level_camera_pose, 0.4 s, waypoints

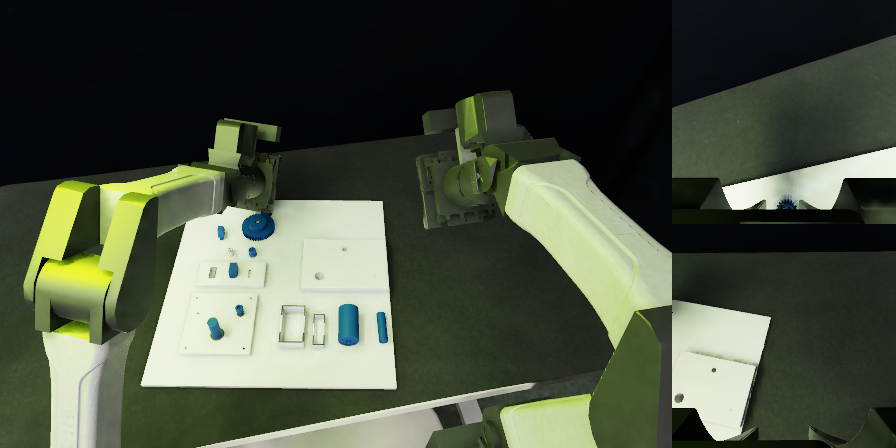R 165 545 471, -14 77 62, 98 2 20, 47. L -136 663 620, 17 66 73, 97 0 -22, 30. Camera 703, 0 76 65, 100 0 0
R541636368486577562598502520047 L466666405517566573597500478030

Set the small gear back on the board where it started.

L467667404517567572597500477030
